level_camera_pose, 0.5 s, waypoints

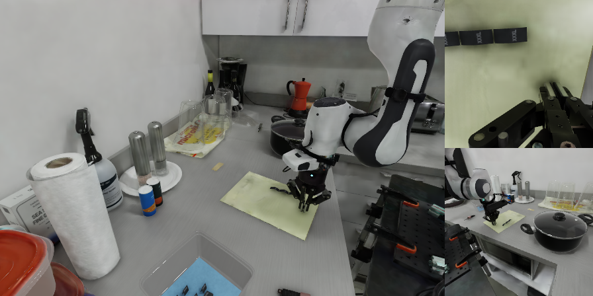R 260 480 507, 0 100 0, 86 0 -50, 6. Camera 495, 1 47 88, 100 -1 0
R565620377500600500586500450006

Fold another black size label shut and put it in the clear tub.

R559606373500600500586500449000
